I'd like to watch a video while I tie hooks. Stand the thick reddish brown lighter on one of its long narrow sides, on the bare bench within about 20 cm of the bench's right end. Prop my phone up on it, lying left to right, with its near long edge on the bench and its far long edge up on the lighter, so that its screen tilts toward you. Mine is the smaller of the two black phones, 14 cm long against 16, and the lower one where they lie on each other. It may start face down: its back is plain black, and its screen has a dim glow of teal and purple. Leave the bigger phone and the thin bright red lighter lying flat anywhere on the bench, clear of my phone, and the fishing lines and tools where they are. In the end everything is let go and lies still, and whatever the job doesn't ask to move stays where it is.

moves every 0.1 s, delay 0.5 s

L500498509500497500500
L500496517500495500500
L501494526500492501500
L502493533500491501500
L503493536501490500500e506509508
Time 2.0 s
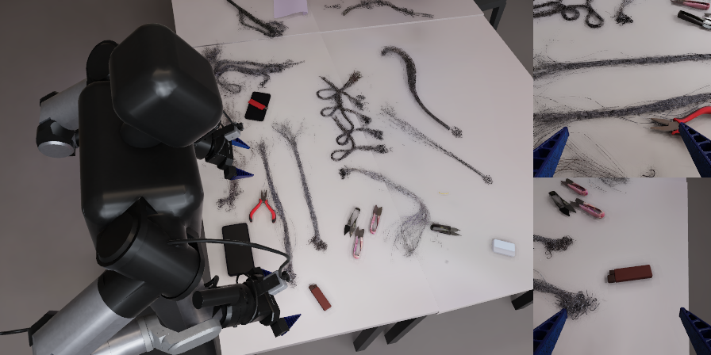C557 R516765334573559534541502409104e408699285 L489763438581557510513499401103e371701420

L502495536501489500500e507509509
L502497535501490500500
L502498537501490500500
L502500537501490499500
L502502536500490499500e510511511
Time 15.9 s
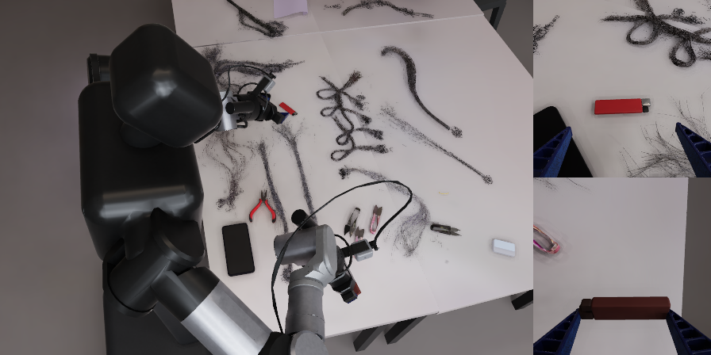C557 R556771344557582508531487406078e507692280 L512776508562552559569500427097e408722447

R508513500508501486490 L484493501494487503500
R508514500507501485490 L479493500493483503500
R507517499506500487490 L481494500494483502500
R505520499505500490490 L480498501494483502500
R503519498502500494490 L483500501495485502500
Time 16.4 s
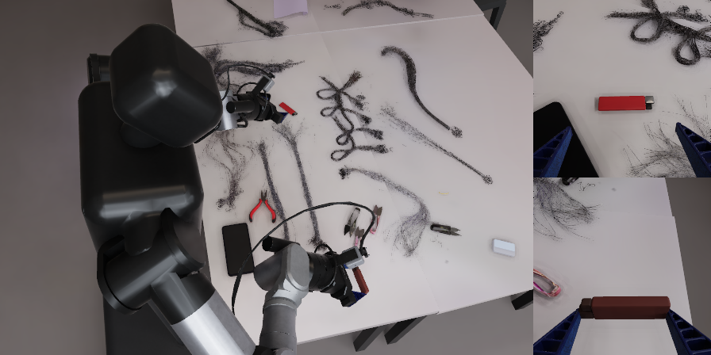C557 R563772346580557517525494403077e496702277 L509776508557555561573500431097e409723446

R499520499500500498490 L487502501497487502500
R500515498e492509506 L490503500498490501500e506500505
R499513499e493507504 L492504500498492500500e502498510
R499510499 L493503501499494501500
R499509500 L495503500499495501500
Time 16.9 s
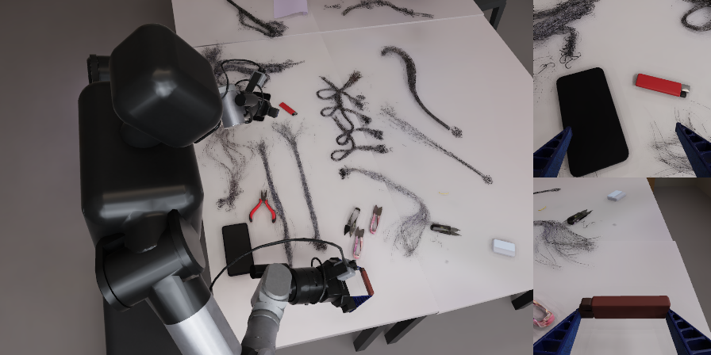C557 R567778347591536522524500403077e488711280 L498775508536565567589499454097e412725442

R499507500 L497503499499496501500
R499507500 L497503500499496500500
R498507501 L496503500499496500500e500497508
R498507501 L495503501499496500500e500497510
R499505501
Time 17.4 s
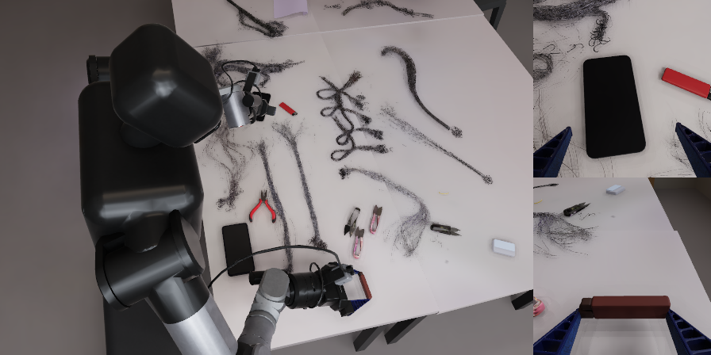C557 R568784346591535522523500403077e485714283 L492777508522568570595500470097e415726443

R499504501 L500501499500499500500
R499504501 L499501500500498500500
R499503501
R499502501 Le501499504
R499501502 Le501499504
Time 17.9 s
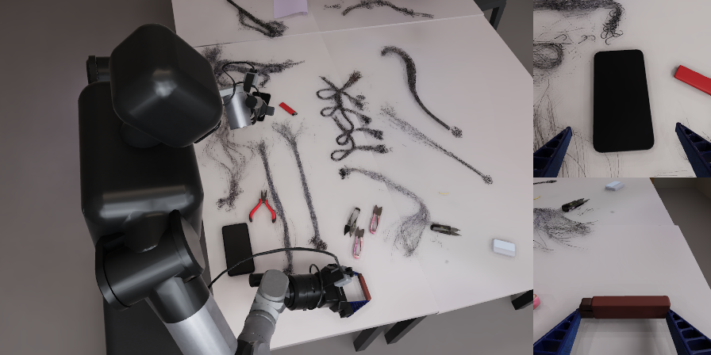C557 R568787346591535521523499403077e484715285 L490778509518569570597500476097e416726444

R499501502
R499501502
R499501501
hold
hold
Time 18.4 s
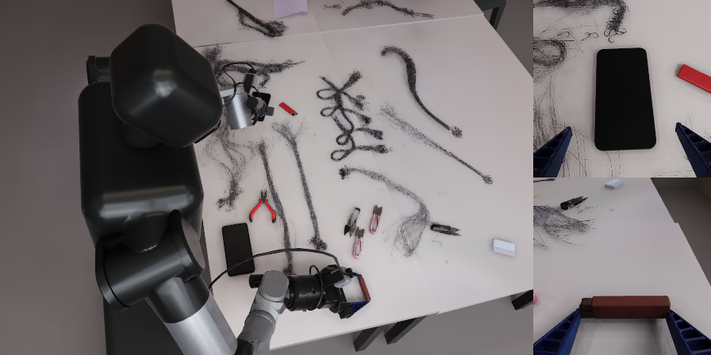C557 R568788346591535521523499403077e484716285 L490779509516569570597500478097e416726444

hold
R499501500 L502507505500500500492
L503513510499500500492
R500502500 L503517515499500501495
R500503500 L503518518
R500502500 L502516515
R500501500 L501513513
